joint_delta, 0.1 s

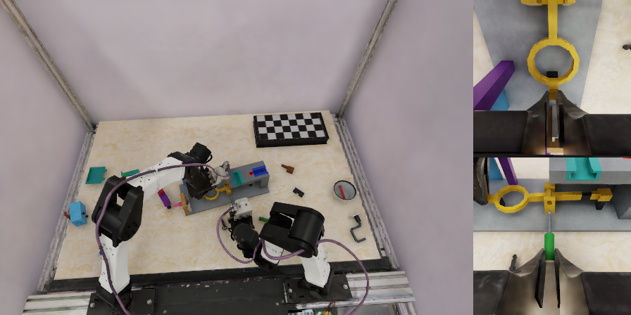R joints 59 112 20 73 45 12, 274 -63 34, 94 22 -25, 23 -97 0, 13. L joints -33 120 89 -46 11 41, 349 67 41, 7 -29 -96, -97 -24 1, 12. Camera -131 -43 983, 56 -3 -83, -6 -100 0

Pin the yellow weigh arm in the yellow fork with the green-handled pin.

R500500500500500500487 L499495499504496499488
